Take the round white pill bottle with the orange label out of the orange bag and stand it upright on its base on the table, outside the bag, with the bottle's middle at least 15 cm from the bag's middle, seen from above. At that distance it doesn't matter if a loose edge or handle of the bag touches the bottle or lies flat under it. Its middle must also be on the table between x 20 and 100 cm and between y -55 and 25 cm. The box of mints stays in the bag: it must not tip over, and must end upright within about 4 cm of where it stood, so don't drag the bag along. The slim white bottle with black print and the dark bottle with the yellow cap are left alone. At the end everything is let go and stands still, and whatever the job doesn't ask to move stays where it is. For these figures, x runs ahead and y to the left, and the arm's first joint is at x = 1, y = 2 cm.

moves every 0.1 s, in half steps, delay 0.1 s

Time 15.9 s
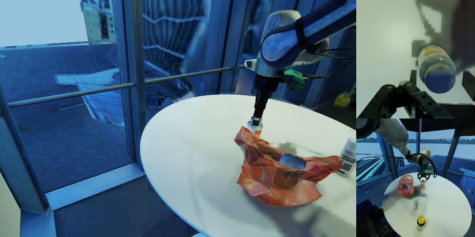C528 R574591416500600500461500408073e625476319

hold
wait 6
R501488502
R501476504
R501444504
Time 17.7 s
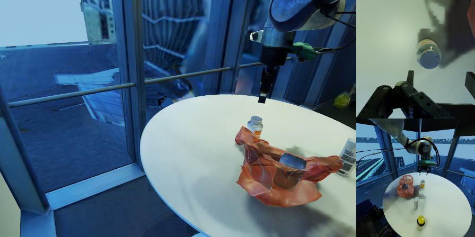C528 R574569414500600500462500408073e628468313

R502500508
R500500508
R500500508
R500500508
R499500509
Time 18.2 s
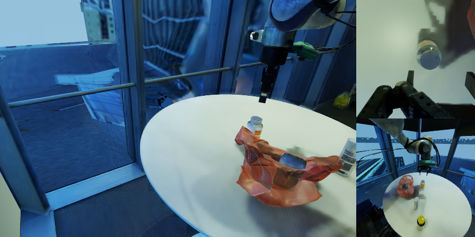C528 R574569415500600500462500408073e628467313

R498502507
R497502505
R497504505
R499504502
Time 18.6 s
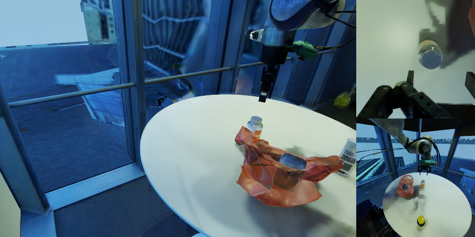C528 R574569415501600500462500408073e628468314

hold
hold
hold
hold
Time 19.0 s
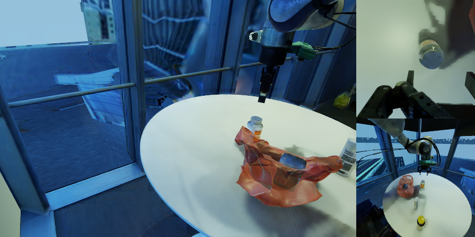C528 R574569416501600500461500408072e628468314

hold
hold
hold
hold
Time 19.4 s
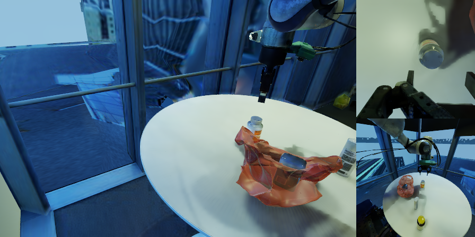C528 R574569416501600500461500408072e628468314

hold
hold
hold
hold
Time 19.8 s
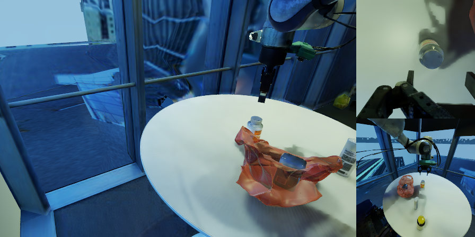C528 R574569416501600500461500408072e628468314

hold
hold
hold
hold
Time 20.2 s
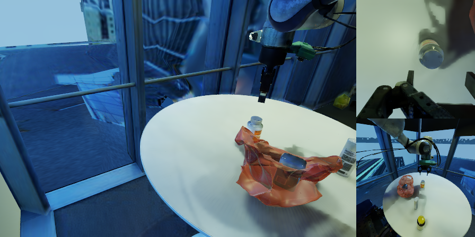C528 R574569416501600500461500408072e628468314

done
